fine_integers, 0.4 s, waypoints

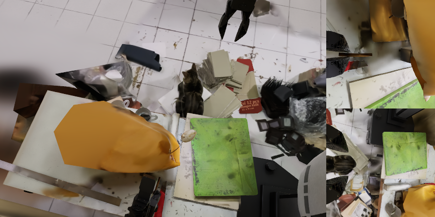R 342 -544 308, 5 48 -87, 99 8 10, 49. L 525 62 56, -14 -45 -88, -98 16 7, 8. Camera 481 103 1050, 7 -38 -92, -98 -19 0
34223,-54406,30808,-18676,-20683,-5862,4873,52523,6151,5608,17731,-20464,3534,777

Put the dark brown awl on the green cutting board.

34226,-54403,30815,-18684,-20690,-5866,4960,45134,3812,6202,12383,-23637,2068,0
